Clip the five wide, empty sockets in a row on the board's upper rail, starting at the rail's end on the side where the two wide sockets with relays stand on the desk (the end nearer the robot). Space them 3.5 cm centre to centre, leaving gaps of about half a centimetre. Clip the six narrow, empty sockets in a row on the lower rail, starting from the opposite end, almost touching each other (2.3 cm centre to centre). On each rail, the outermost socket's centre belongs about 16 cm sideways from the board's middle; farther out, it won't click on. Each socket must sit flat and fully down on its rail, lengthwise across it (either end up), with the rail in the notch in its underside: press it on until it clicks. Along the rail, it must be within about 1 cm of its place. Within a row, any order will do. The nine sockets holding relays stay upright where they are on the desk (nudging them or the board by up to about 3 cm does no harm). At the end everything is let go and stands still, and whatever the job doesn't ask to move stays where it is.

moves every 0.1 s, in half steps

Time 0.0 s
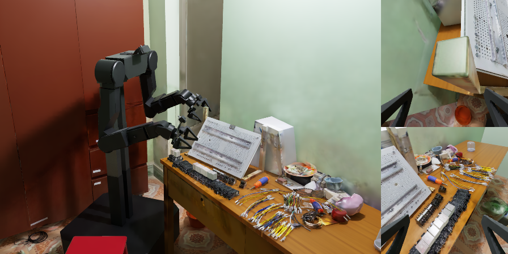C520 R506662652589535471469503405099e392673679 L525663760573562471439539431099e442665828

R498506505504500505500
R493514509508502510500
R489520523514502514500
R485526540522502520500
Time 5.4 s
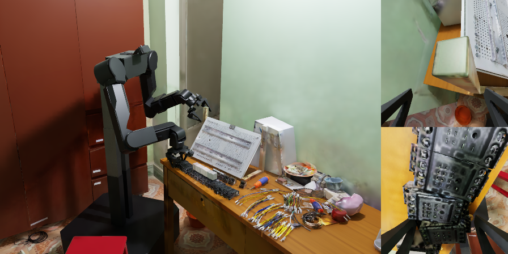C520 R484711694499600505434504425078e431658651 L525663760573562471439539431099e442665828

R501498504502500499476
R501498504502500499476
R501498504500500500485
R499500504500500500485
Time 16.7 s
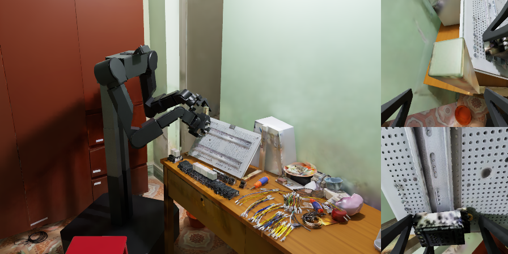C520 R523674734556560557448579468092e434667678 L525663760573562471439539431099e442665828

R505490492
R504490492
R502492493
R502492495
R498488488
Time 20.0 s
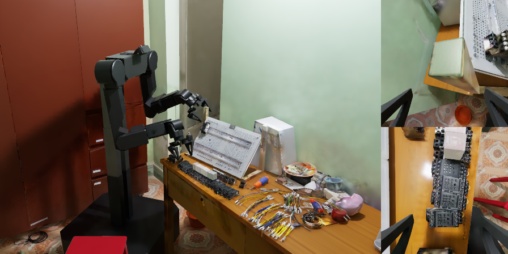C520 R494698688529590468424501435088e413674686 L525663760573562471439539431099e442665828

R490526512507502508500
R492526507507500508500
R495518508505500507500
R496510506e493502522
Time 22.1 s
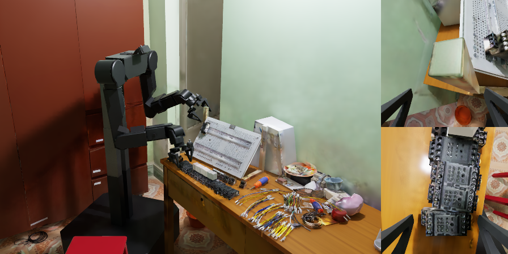C520 R493708690526592471425500434088e411674690 L525663760573562471439539431099e442665828

R497510499500500500491
R496506501500500500491
R496506501503500501495e501500491
R499504503e503500490
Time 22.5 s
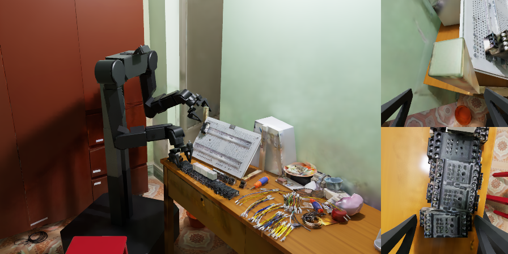C520 R493709690525593472424501435079e411674690 L525663760573562471439539431099e442665828

hold
R504498499
R503498497498498501476
R501500497498498501476
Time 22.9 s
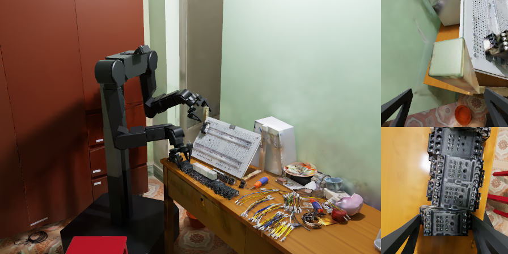C520 R492709691525593472425500434068e411674690 L525663760573562471439539431099e442665828

R501500497498500501486
R501500496500500500487
R501500497500500500487
R501500496
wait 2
R499492498
R500482500499500498490
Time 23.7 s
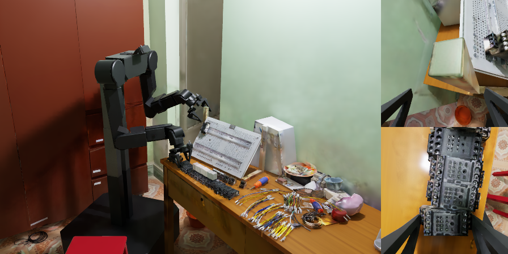C520 R492709690524593472425500434068e411674689 L525663760573562471439539431099e442665828

R497462503497500497490
R498442507495500493490
R518424525505498483490
R531420538511498479490
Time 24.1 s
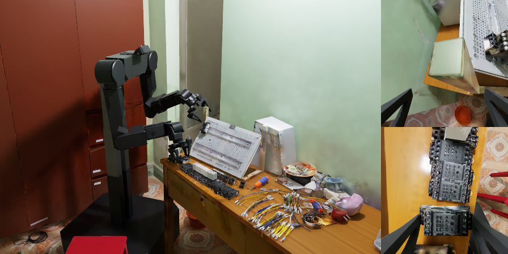C520 R491702691526592472425501434068e412674689 L525663760573562471439539431099e442665828

R553416553518500472490
R576412568526500465490e543494553
R583410576531496463490e549492548
R571414568530500466490
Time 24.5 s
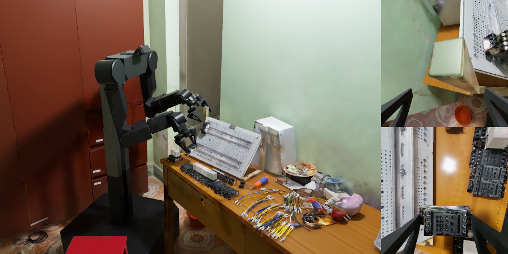C520 R503689703543589487428525435068e418673695 L525663760573562471439539431099e442665828

R563418549526502467490
R560422548531500468490e541490506
R554424544530500466490e534490500
R552422532523500464490
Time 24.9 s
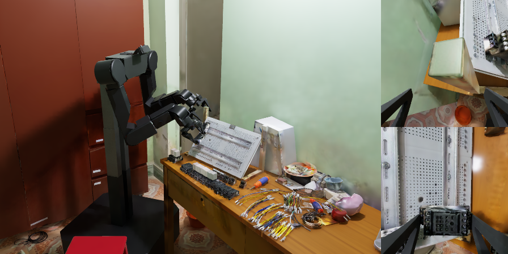C520 R514678712560580503436550442068e424672697 L525663760573562471439539431099e442665828

R538432533526500467490
R533438533530502470490e500500523
R527444533530502472490e498500518
R527452526524500472490
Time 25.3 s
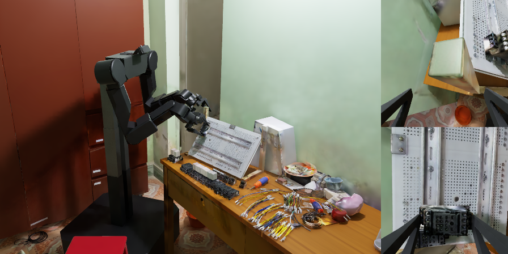C520 R522668718574565517449571451068e425671700 L525663760573562471439539431099e442665828

R519470518517502481490
R507492519512504493490e498500507
R504502524509502497490e505500490
R505498513
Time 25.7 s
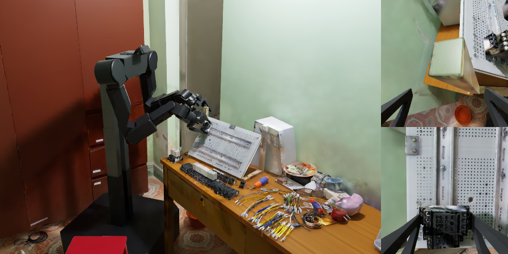C520 R524667721578559520453577458068e424671701 L525663760573562471439539431099e442665828

R506498511
R507498514
R506496517e515496477
R504494516e518496468
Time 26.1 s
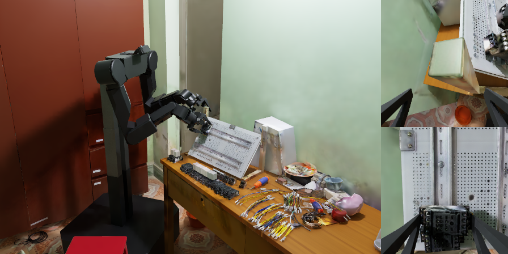C520 R525669724578559521452578459068e424671699 L525663760573562471439539431099e442665828

R508488504496496495490
R508488499
R505490507
R505490507e509498495
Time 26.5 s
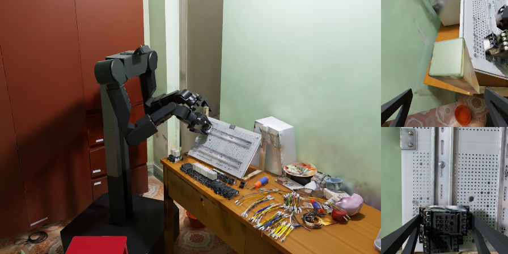C520 R525669724578559521453577458068e426671696 L525663760573562471439539431099e442665828

R504488505e509498495
R504486501
R504486501
R503486503
R503488503
R503492501
R503494501
R501494502
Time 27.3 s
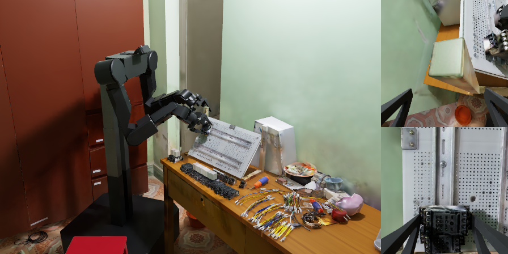C520 R526669724578559521453578458068e426671695 L525663760573562471439539431099e442665828

R501496502
R499496503
R499498503
R499496503
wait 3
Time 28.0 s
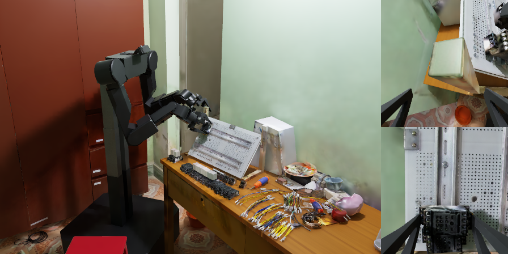C520 R526668724578558521454578458068e426671695 L525663760573562471439539431099e442665828

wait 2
R501502502
R500504506
R500504506501502502490
R498508507e509498484
R498510507e511496477
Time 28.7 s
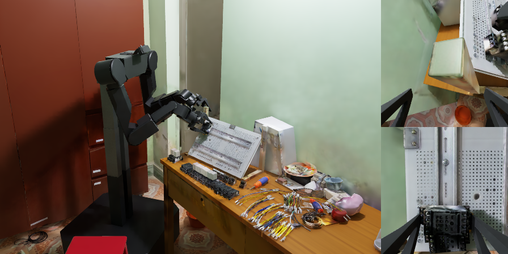C520 R526668726578558521452578460068e427671695 L525663760573562471439539431099e442665828

R501506502
R503506490
R501508497
R501508497
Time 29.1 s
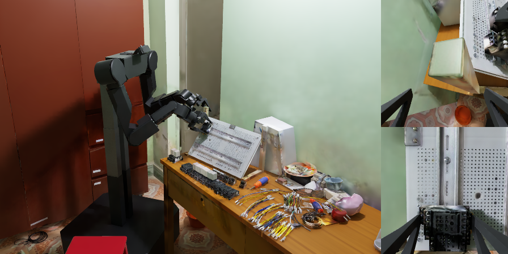C520 R526668726579558520453578459068e428670694 L525663760573562471439539431099e442665828

R502510499e510496475
R502510499e512496470
R503510490
R502514495
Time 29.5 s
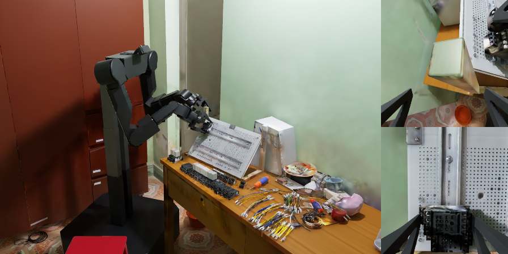C520 R526668727579558521454579459068e429670691 L525663760573562471439539431099e442665828

R502514499
R500514500
R501516502e508496482
R501518502e509496478
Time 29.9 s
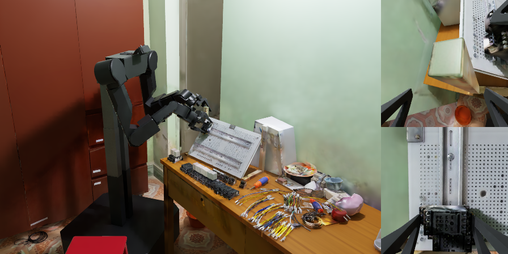C520 R527668728579557521454579460068e430670691 L525663760573562471439539431099e442665828

R505516496
R503518497
R503520497
R502522499
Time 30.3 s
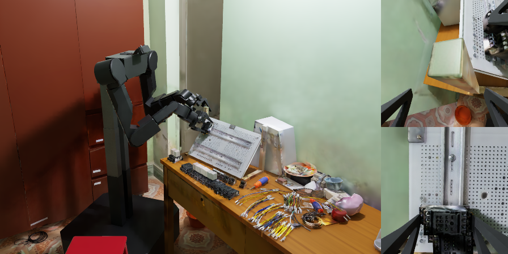C520 R527668728580556521455579459068e431669689 L525663760573562471439539431099e442665828

R502522499
R502524499500500506490e508496480
R502526499500500506490e509496478
R500526500496496506490
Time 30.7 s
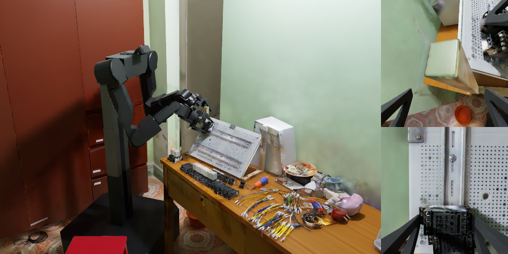C520 R528668729580556521455580460068e432669688 L525663760573562471439539431099e442665828

R497532497498498507490
R497532497498498507490
R496532495498500507490
R496532495498500507490
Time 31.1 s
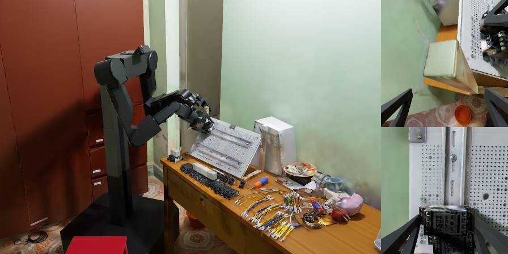C520 R528668729580556521455580460068e432669688 L525663760573562471439539431099e442665828

R496532495498500507490
R496532495498500507490
R496532495499500509490
R495528493498500507490
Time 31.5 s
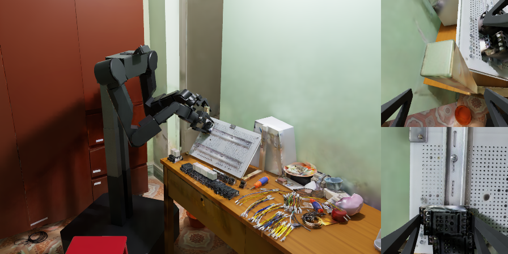C520 R529668729581555522456580459068e432669687 L525663760573562471439539431099e442665828

R495526493498500507490
R495524493498500507490
R495524493498500507490
R495524493498502507490
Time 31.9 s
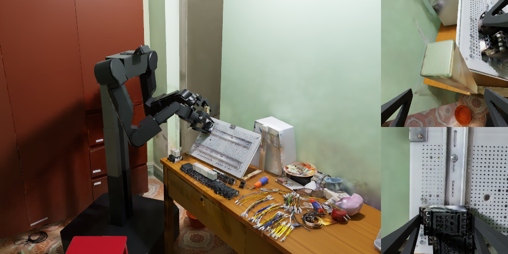C520 R529668729580555522456580459068e432669687 L525663760573562471439539431099e442665828

R495522493498502505490
R495522493498502505490
R495524493498500507490
R495524493498500507490
R495522493498502505490
R495522493498502505490
R494522494498502505490
R490516491498502505490
R487510488498500507490
R481496482498502505490
R476484475
R477472477e501496468
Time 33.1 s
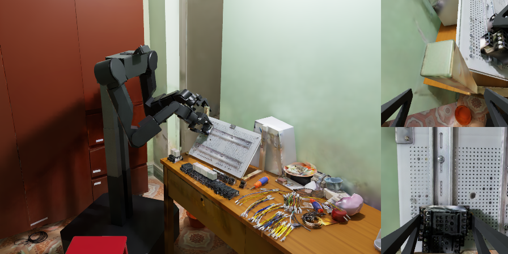C520 R525671726576562520449576459068e432668685 L525663760573562471439539431099e442665828

R482452481502498493490e505494468
R490452484501498491490
R502456482500500489490
R503466484500500489490
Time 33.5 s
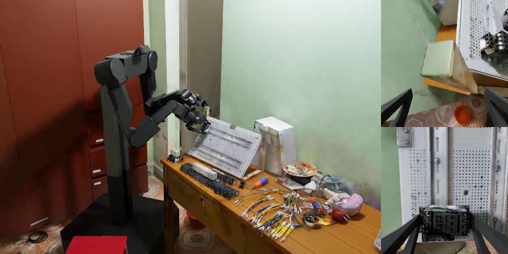C520 R522669723576562521450576458068e432668681 L525663760573562471439539431099e442665828

R501472478501500491490
R499474481501500491490
R503474486501502491490
R504474492502502493490
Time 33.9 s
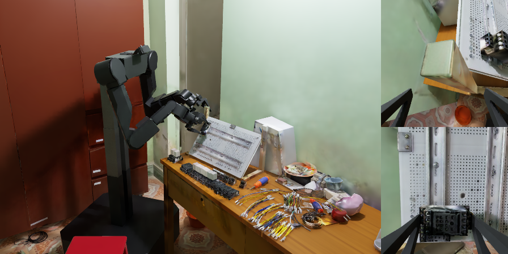C520 R522668721576562521450576457068e431668679 L525663760573562471439539431099e442665828

R502476495502502493490
R503474497502502493490
R503476497502502493490
R504474499502500493490
R503480497
R503486497
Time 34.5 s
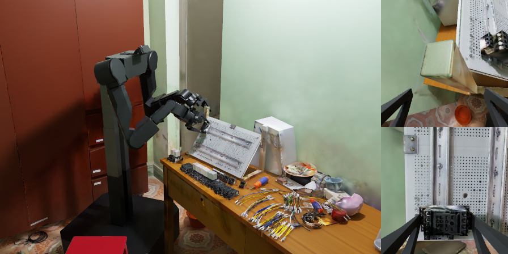C520 R522666721577560521452577458068e431668679 L525663760573562471439539431099e442665828

R506490498
R504494499
hold
hold
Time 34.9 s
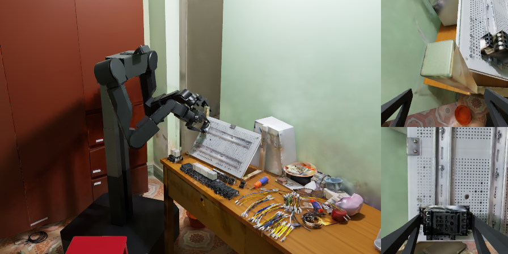C520 R522665721578559521452577458068e431668679 L525663760573562471439539431099e442665828

hold
R504504505
R506508511
R507516512
R507520519
R505524519
